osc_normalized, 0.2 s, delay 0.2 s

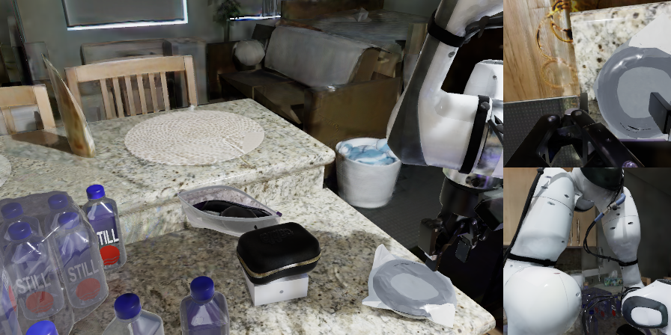R 326 -154 76, 0 -1 -100, 15 99 -1, 62. Camera 24 405 541, 77 -43 -47, -48 -88 0

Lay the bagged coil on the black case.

[0.002, -0.001, 0.000, 0.000, 0.000, 0.000, -0.41]
